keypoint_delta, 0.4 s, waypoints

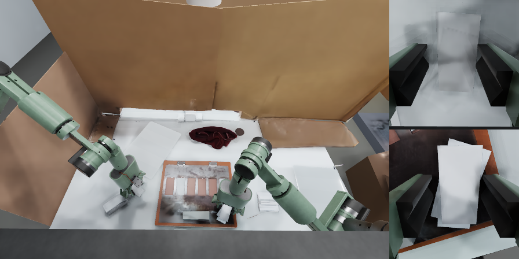R 125 747 205, -1 100 0, 92 1 -40, 43. L -244 768 293, 0 100 0, -48 0 -88, 42. Base. Head 0 52. Camera 783, 0 78 62, 100 0 0

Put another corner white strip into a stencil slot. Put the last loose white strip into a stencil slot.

R501502498498501502506501498 L500502499497499495501499503 B500500500 E500499
